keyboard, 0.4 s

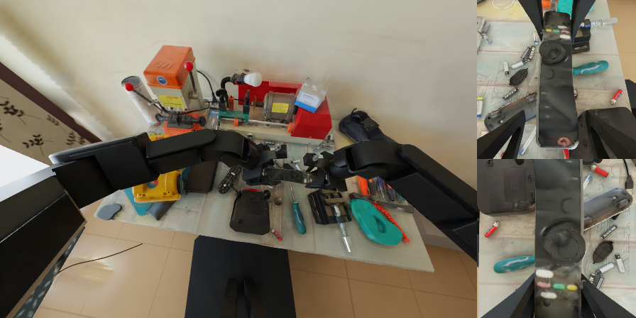R 225 445 177, -42 90 5, 13 1 99, 40. L 105 432 194, 70 71 -8, -12 1 -99, 66. Base. Camera 594, 1 87 49, 100 -1 0

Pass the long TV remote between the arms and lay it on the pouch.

R> x10 L> d6 f10 s2
